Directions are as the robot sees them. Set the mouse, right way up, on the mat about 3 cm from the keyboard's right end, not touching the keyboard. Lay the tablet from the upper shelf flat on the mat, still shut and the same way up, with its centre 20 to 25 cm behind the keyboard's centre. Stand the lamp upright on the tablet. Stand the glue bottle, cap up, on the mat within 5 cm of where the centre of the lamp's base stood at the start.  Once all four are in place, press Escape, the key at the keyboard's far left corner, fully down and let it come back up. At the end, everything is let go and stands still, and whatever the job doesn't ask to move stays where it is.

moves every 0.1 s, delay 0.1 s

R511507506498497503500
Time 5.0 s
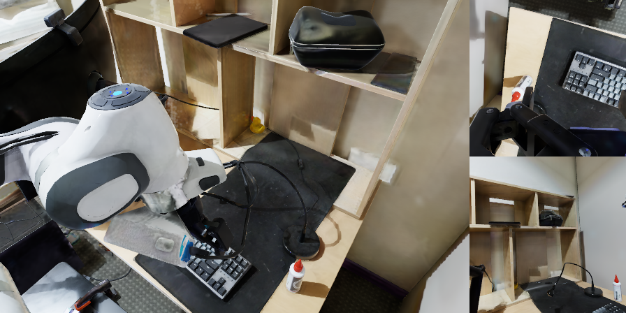C543 R484633332521598501411519542088e374559261

R522515513496493506500
R533521519495490509500
R534518518495490509500
R538519521496489510492
R540519523497487510492
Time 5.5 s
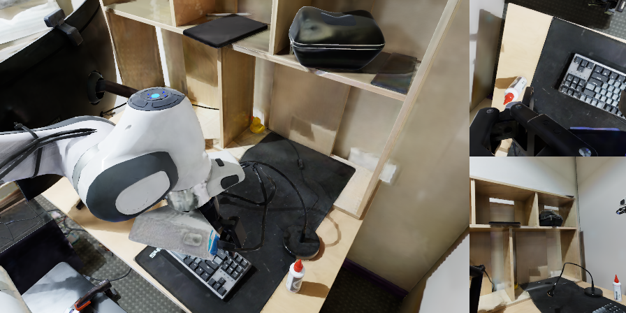C543 R489639335515599498407515534087e383553267

R543520526498485511494
R534514520499489508500
R536515520500488509494
R537516521501486509494
R539517522502485509500
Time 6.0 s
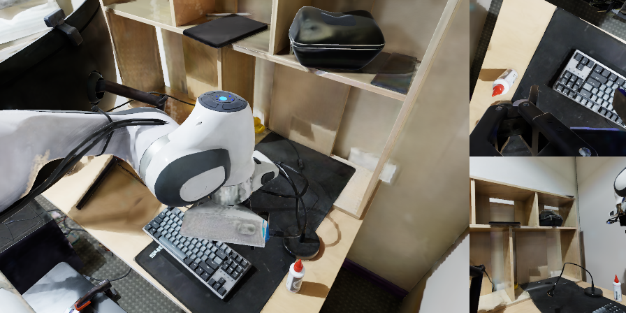C543 R499646342503600497402504520076e401547281

R543520522503483509495
R546522523504482509495
R543520521504483508500
R544521520505483508495
R544522520507482509495
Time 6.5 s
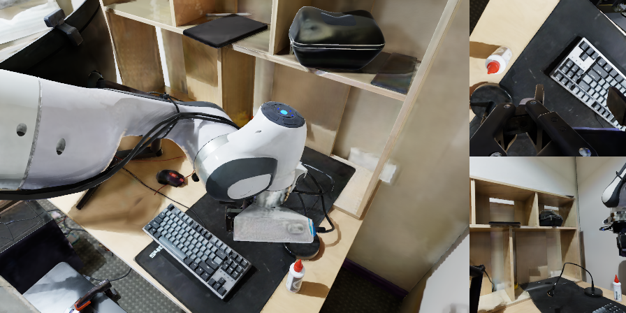C543 R511654350492600502400492500068e415546299

R539518516506484508500
R541519515507483508500
R542520515509482508500
R537517513508484507500
R539519513510484507493
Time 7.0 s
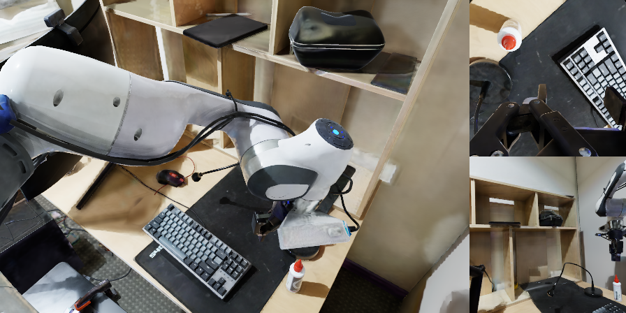C543 R523662356481598510403483480063e429552317

R540521516512483507493
R535517515511485506495
R538520514513484506500
R539521516515483506500
R535517515513486505500
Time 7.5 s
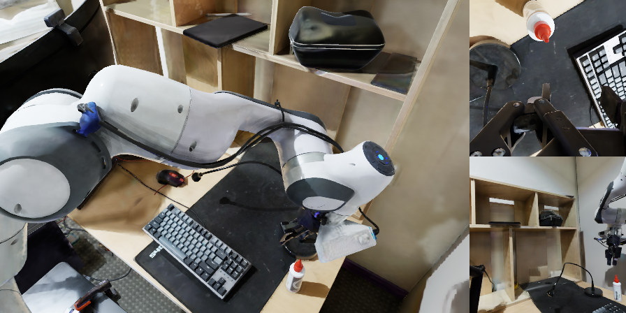C543 R534670361472594518410480461056e444563326

R538519515515486505500
R540520517516485505500
R535517516515487504500
R537519516516487503500
R536518516517487502500
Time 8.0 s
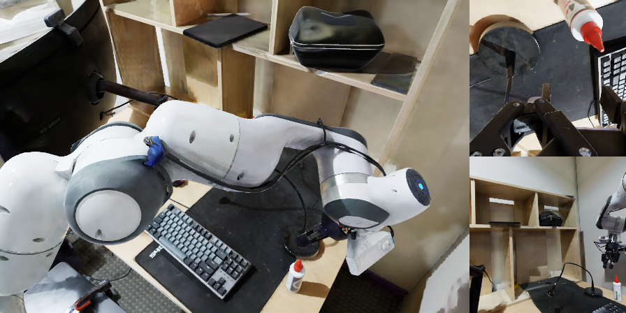C543 R546677366462588528419483445056e459578328

R535516517517488502500
R527511512512491501500
R524509510511492501500
R521507511510493500500
R519505511510493500500
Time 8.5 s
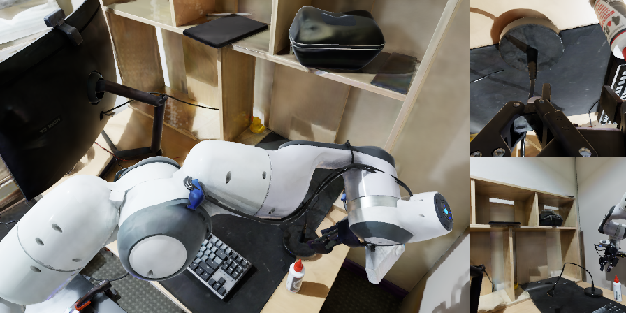C543 R554684370457583537425490435056e471594324

R517505509510494500500
R515504508509495500500
R514503506508495500500
R512502506507496500500
R512502506507496500500
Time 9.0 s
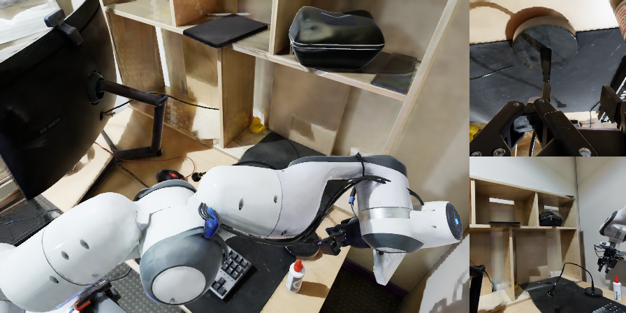C543 R559686372455579541428495431056e476605321

R511502506507496500500
R508501505506497500500
R506500503504498500500
R504498502503499500500
R502496503
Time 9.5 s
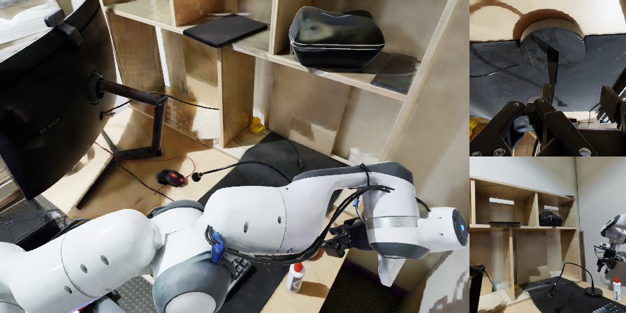C543 R561688373454578543431498428056e479615319

R501495503
R500495503
R500496501
hold
hold
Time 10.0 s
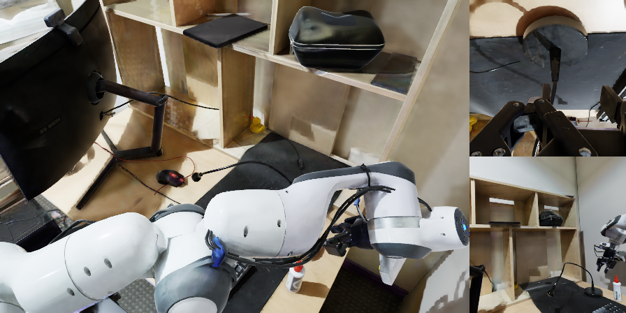C543 R562687374453577544431500427056e479617318

hold
hold
hold
hold
hold
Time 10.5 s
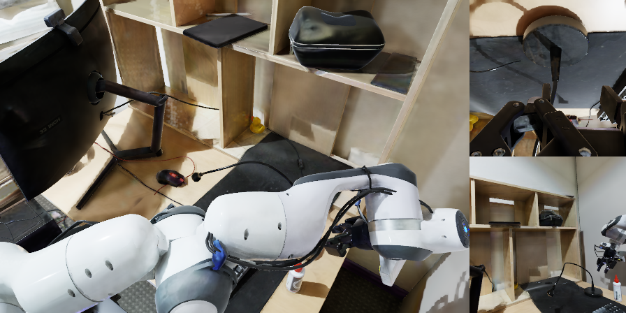C543 R562687374453576545431500428056e479617318

hold
R495508512497500497500
R491516524494500495500
R489519528493500494500
R483525527492499493500
R481527518492499493500
R481527509492499493500
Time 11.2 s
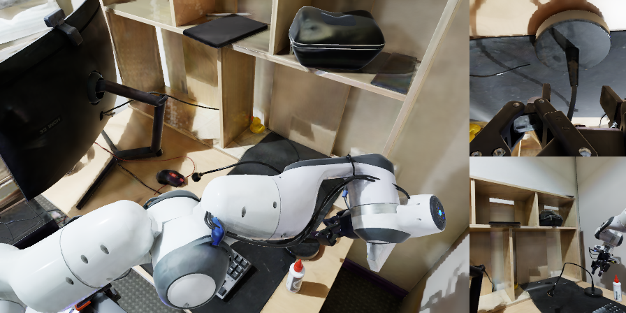C543 R560693385457580542430500429056e477613325

R484519499494498495500
R485516494495498496500
R488513492497497497500
R489513492498497497500
R490513494498497496500
